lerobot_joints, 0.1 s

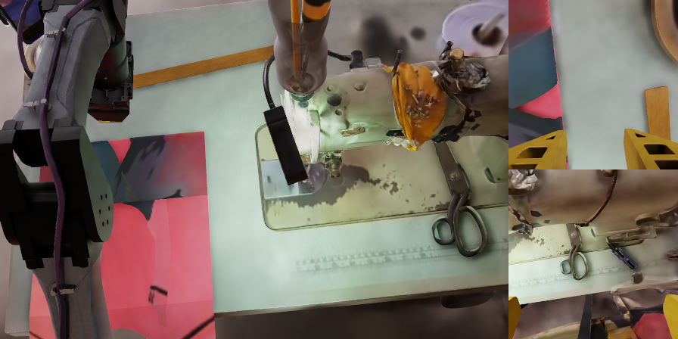R joints -13 77 97 -83 -5 -10, 274 -277 298, 45 -1 -89, -2 -100 -1, 93. L joints 3 133 120 -73 -13 -91, 464 289 74, 4 23 -97, 100 7 6, 33. Camera 5 4 863, 40 7 -91, 3 -100 -7
{"right_j1.pos": -12.5, "right_j2.pos": 77.1, "right_j3.pos": 96.8, "right_j4.pos": -83.1, "right_j5.pos": -5.3, "right_j6.pos": -10.2, "right_grip.pos": 100, "left_j1.pos": 2.8, "left_j2.pos": 133.3, "left_j3.pos": 119.7, "left_j4.pos": -73.2, "left_j5.pos": -12.9, "left_j6.pos": -91.1, "left_grip.pos": 36}

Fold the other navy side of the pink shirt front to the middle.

{"right_j1.pos": -12.5, "right_j2.pos": 77.1, "right_j3.pos": 96.8, "right_j4.pos": -83.1, "right_j5.pos": -5.3, "right_j6.pos": -10.2, "right_grip.pos": 100, "left_j1.pos": 3.0, "left_j2.pos": 135.6, "left_j3.pos": 118.3, "left_j4.pos": -74.0, "left_j5.pos": -11.9, "left_j6.pos": -94.4, "left_grip.pos": 37}
